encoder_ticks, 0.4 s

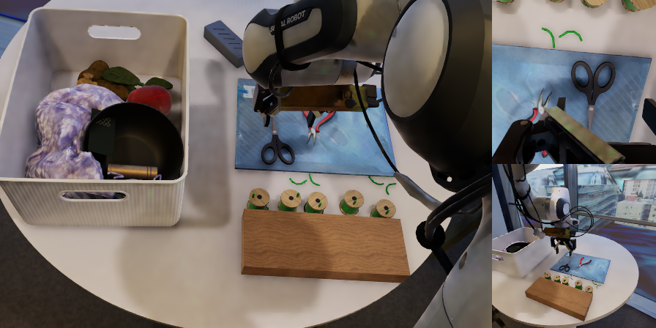R joints -13 22 16 -122 -11 143 4, 572 36 111, -1 1 -100, -12 99 1, 75. Camera -26 190 847, 56 -9 -83, 3 -99 13
1902,2295,2233,661,1926,3672,2091,75

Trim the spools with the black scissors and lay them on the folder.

1902,2281,2234,654,1933,3666,2081,85
